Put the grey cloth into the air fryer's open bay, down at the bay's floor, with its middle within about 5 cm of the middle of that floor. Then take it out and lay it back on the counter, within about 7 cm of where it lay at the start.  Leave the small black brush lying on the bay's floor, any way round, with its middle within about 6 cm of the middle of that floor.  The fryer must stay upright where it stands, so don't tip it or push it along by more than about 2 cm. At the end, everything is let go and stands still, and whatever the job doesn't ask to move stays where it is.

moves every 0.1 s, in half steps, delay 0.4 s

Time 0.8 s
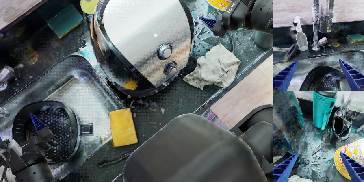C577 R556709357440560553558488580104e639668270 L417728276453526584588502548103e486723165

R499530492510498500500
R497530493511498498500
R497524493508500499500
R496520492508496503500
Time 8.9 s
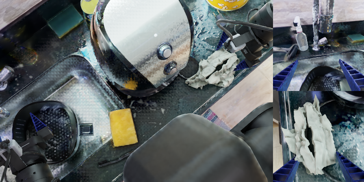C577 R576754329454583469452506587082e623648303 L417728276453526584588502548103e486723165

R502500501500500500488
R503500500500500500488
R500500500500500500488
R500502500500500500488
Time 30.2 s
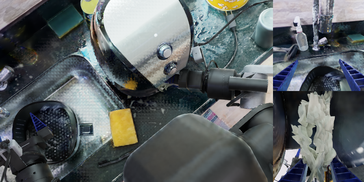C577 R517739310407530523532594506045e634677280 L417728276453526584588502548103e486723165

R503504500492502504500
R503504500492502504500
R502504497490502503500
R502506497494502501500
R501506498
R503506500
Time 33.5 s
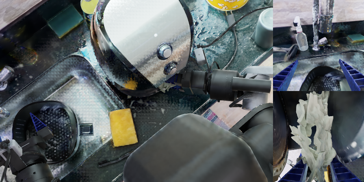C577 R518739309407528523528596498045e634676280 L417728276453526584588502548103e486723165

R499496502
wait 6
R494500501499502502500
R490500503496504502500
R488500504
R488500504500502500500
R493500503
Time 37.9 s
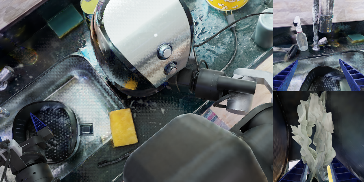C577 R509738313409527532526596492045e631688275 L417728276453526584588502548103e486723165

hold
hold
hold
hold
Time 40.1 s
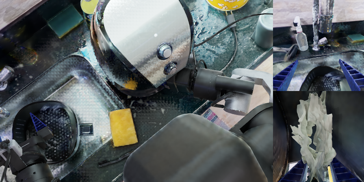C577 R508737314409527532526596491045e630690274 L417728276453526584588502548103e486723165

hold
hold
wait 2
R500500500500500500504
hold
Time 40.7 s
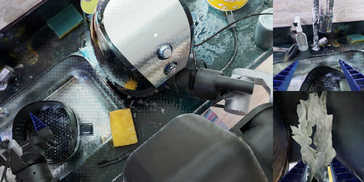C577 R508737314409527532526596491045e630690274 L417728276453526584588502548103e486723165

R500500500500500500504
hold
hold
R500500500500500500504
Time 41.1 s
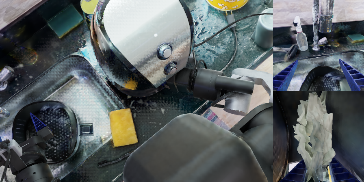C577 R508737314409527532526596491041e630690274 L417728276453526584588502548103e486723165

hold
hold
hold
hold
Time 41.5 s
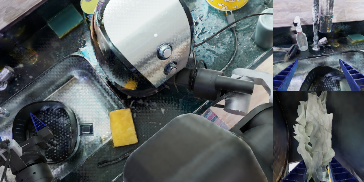C577 R508737314409527532526596491039e630690274 L417728276453526584588502548103e486723165

hold
hold
hold
hold
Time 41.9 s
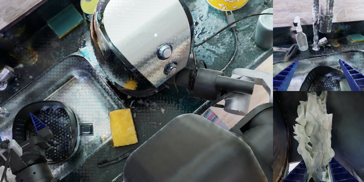C577 R508737314409527532526596491038e630690274 L417728276453526584588502548103e486723165

hold
R500500500500500500504
hold
hold
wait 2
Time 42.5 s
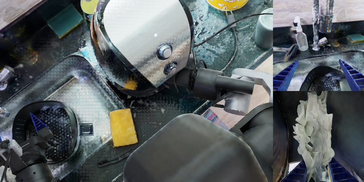C577 R508737314409527532526596491038e630689274 L417728276453526584588502548103e486723165

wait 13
R509500494501496498500
R521502488504492498500
R526500484503490500500
R526500484503492500500
R526500484503492500500
R516500487502494501500
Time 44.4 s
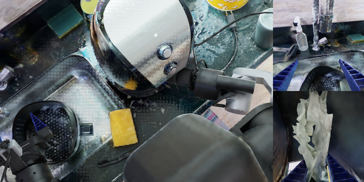C577 R510738314409527531526596492037e631688275 L417728276453526584588502548103e486723165

R516500487504492498500
R523500485505488496500
R526498484508488496500
R522502486505490496500
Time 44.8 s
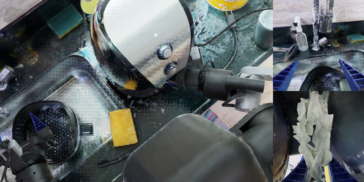C577 R515738311407527527527596496037e633680279 L417728276453526584588502548103e486723165

R525506486506488495500
R529506484507486493500
R532506483509484491500
R532504486509484491500
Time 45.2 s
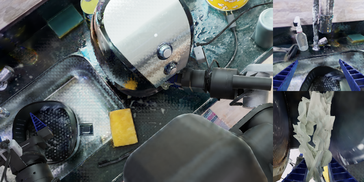C577 R518737309406527521528596503036e634673283 L417728276453526584588502548103e486723165

R520504492505490496500
R520504492503490495500
R527502490505486493500
R532502489507482493500
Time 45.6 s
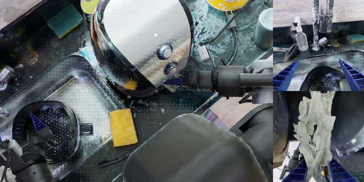C577 R523736306405529514531595510036e634667286 L417728276453526584588502548103e486723165

R532504489507482493500
R522504493503490495500
R522504496505490493500
R528504495507486493500
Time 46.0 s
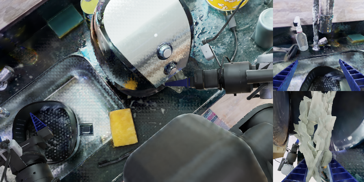C577 R527736304405532505532593519036e632659291 L417728276453526584588502548103e486723165

R532504496511482491500
R530506496509486491500
R528506498509484491500
R532506500511482491500
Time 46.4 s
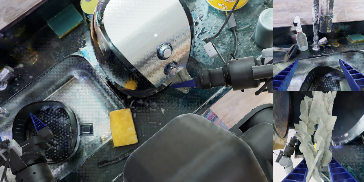C577 R532735303406535498533591526036e630653295 L417728276453526584588502548103e486723165

R534504504511482491500
R526506501507488493500
R525506503509488491500
R529504504511484491500
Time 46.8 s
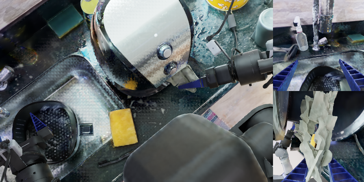C577 R537735303409540489533587537036e626646299 L417728276453526584588502548103e486723165

R534506504512482489500
R528508502507488493500
R527506504507488493504
R530506506513486492500
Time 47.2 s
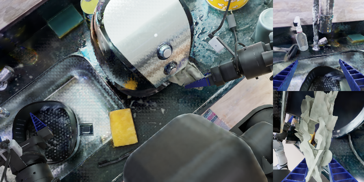C577 R542735304412545483533582547036e620640304 L417728276453526584588502548103e486723165

R533506509514484490500
R524504505509488491500
R521506508510488493500
R527506510513486495500
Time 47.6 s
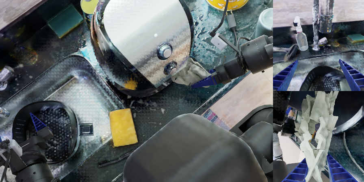C577 R547736305417550477531576557036e613635308 L417728276453526584588502548103e486723165

R532506510516482494500
R524506507512488494500
R523506509511488495500
R528508512513486495500
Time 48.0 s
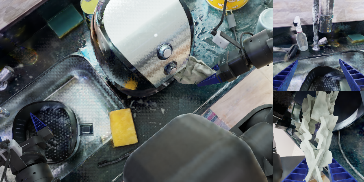C577 R551736306421556474528570566035e608631310 L417728276453526584588502548103e486723165

R530508516516484494500
R522506511511488495500
R522506511512488496500
R525508513515486496500
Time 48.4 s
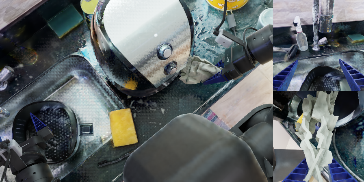C577 R556737308426561472522562575035e606629311 L417728276453526584588502548103e486723165

R530510516518484495500
R522508513512488496500
R522508513512490496500
R523510516517486497500
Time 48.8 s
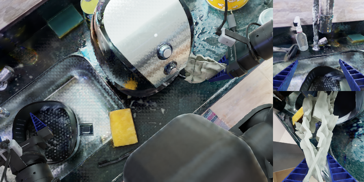C577 R560738311430565471515554583035e605628311 L417728276453526584588502548103e486723165

R526510518517484497500
R521508515511490498500
R521508515513490499500
R523508516516486499500
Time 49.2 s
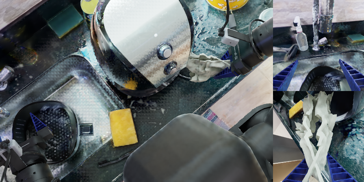C577 R564739314433569472508544589035e605627310 L417728276453526584588502548103e486723165

R526510518517486497500
R520508514514490498500
R521510515514490498500
R523510516516486499500
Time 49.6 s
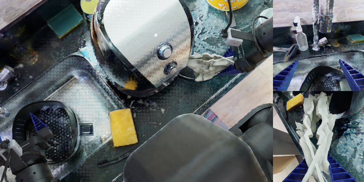C577 R567740317436572473499535594035e605627310 L417728276453526584588502548103e486723165

R526512518516486499504
R521510515511490498500
R520512514511492498500
R518514513513490499500
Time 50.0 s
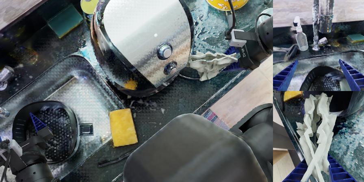C577 R571742320438575475490524597034e606627310 L417728276453526584588502548103e486723165

R519514511513490499500
R516512512511490498500
R514510508507494497500
R510512507506496499500
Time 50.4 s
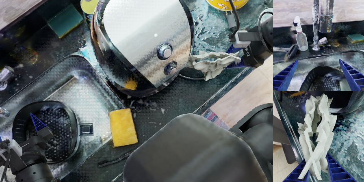C577 R574744323440577477482515597034e608628309 L417728276453526584588502548103e486723165

R510516502504496498500
R510516502503496500500
R509514501503498500500
R509514501503498500500
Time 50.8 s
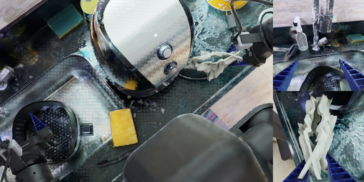C577 R576746325441578479477508597034e610630309 L417728276453526584588502548103e486723165

R507512500
R509510501501498498500
R509510501
R507512500502500497500
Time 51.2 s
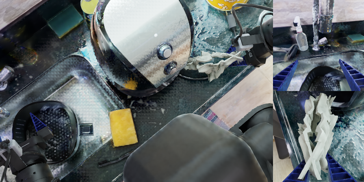C577 R577748326441578480474505596034e612632308 L417728276453526584588502548103e486723165

R507512500
R504512498501500498500
R506512499502498501500
R507512500
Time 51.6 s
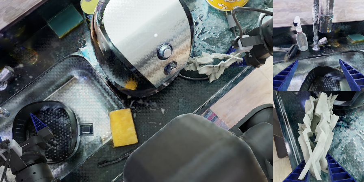C577 R577750326442579480472504596034e614634307 L417728276453526584588502548103e486723165

R507512500
R506512502
R506510502502500497500
R506506502
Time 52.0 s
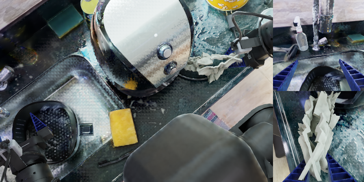C577 R577752326441578480471502596034e616636307 L417728276453526584588502548103e486723165

R507502497
R508504496
R507504497
R504502498
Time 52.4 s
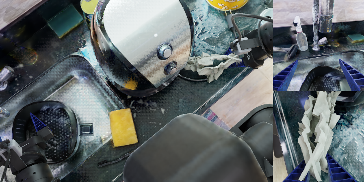C577 R577753327441579481471501596034e618638305 L417728276453526584588502548103e486723165

hold
hold
hold
hold
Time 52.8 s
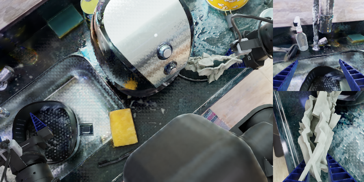C577 R577754326442579481471502596034e618638306 L417728276453526584588502548103e486723165

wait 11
R502500501501488498500
R502498501501478496500
R500496507503476495500
R498496510506476495500
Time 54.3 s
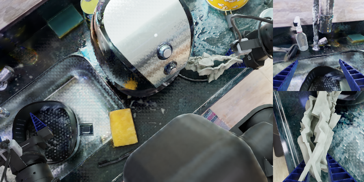C577 R578754326442579481471502596033e618638305 L417728276453526584588502548103e486723165

R496498509507476493500
R497500508507476490500
R498500503503486495500
R496498502
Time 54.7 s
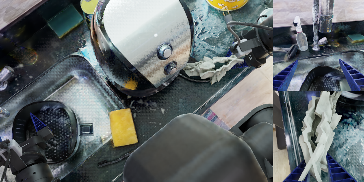C577 R579754326449582473457503590033e621641304 L417728276453526584588502548103e486723165

hold
hold
hold
R499500502500500500523 L512500496496506502492
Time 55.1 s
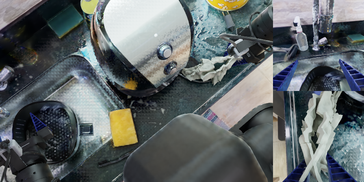C577 R579754327457585470446502584033e622643303 L417728276453526584588502548103e486723165

R499500502500500500523 L523502495492512501492
R500500500500500500514 L530502492490514503500
L530502492490514503500e460478460
L523502495494512501500e464482467
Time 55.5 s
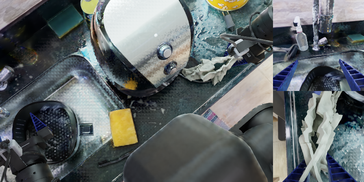C577 R579754327457585470446502584037e622643303 L417728276454527585588502547102e485723164

R499498502500500500526 L522502493493512503492
R499498502500500500526 L527502492490514503492
R498496503500500500514 L530502492490514503500
R498494503 L530502492490514503500
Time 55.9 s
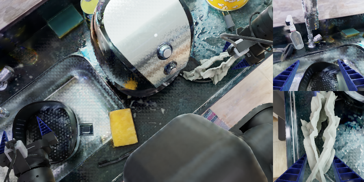C577 R579754327457585470446502584055e622643303 L422729275461531587592506539096e480720158

R498496503 L519502494493510503500
R503488502500500500507 L518500495493510503492
R509478504500500500507 L525502493492512501492
R514476505 L527502492492514501500
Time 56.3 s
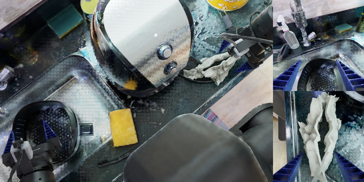C577 R578753327457585470446502584080e621642304 L427729273469536588595510530089e475717153

R519480501 L527502492490514503500
R515482503 L522502493493512503500
R512480501500506503500 L523500495493512503492
R511478498500512507500 L527502492490514503492
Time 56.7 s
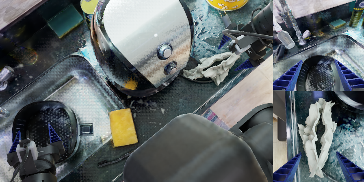C577 R578750328455584470446501584086e617637306 L432729272476540588597512521082e470714150

R515480493497514508500 L532500493490516503500
R512478494497514508500 L531500495490516503500
R510486497499508504500 L517500497494510501500
R506492495499508504500 L517498497494510501493
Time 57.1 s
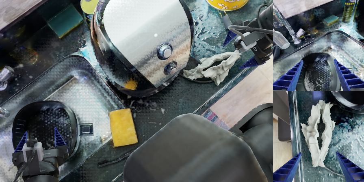C577 R581745329454584472449500586086e612631307 L436730270483545587598515512076e465710148

R504490491497514508500 L523500495493514503493
R507488490496516509500 L529498494492518504500
R507490490497514508500 L527500492490516503500
R507490490499514509500 L529500494490518503493
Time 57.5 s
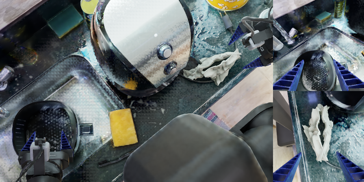C577 R583742328447581475456499590086e611628307 L441731269490550586599516501073e460707147

R505488489498516510500 L531500495492520501493
R508488489498518510500 L529500494492520501500
R506490492497514508500 L522500493493514500500
R507492490497514508500 L522502493493514500493
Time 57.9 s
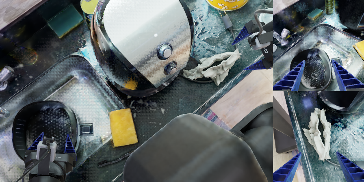C577 R584740327440577480466498594086e612627306 L447731267499556583598518489066e454703146

R504490491499516509500 L527502492490516500493
R506490487498516510500 L527502492489518502500
R504490491496514509500 L525500496492516501500
R506492492497514508500 L525502493492516501493
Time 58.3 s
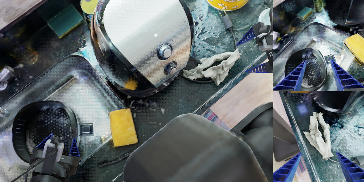C577 R585738325434573485476498597086e612627305 L452731266508560580596517478061e448699147

R507490493499514509500 L527504492490516503493
R508492489498516510500 L527504492490516503500
R508492489497516508500 L529502494490516500500
R506492487497514508500 L527504492490516503494
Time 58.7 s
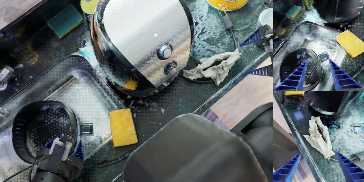C577 R586735324427568493488497599086e613627304 L458732264518566573592515464054e442695150

R505490489497514508500 L525506493490514503494
R507492490496516509500 L529506491489514502500
R508492489498516510500 L530504492490516503500
R506496492498510506500 L518502495493510503500
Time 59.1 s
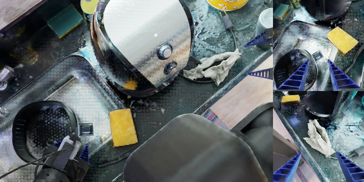C577 R587733322422563500499498600086e614628304 L463732263525571566587514453047e437693155

R502500494 L518504495493510503494
L525506493493512503494
L529506494492514504500
L530506492490514503500
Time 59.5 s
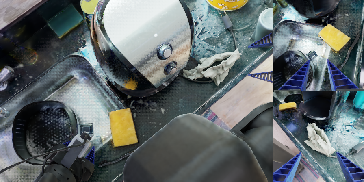C577 R588731321419558507509499600086e616629303 L468734261529576558582512444043e433693160

L523504495493512503500
L522506493495510504500
L525510493492512504500
L529510494492512504500
